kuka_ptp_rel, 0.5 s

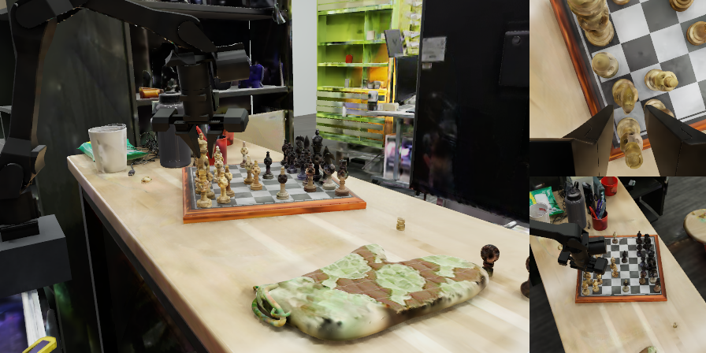R joints -20 104 85 -65 -14 -68, 350 -83 121, 17 19 -97, 76 -65 1, 22. Camera -15 -892 324, 51 81 -28, 84 -54 -1

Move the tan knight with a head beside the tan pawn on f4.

PTP_REL {A1 0.65, A2 0.89, A3 -2.75, A4 3.69, A5 -0.09, A6 0.11}
GRIP(22.0)
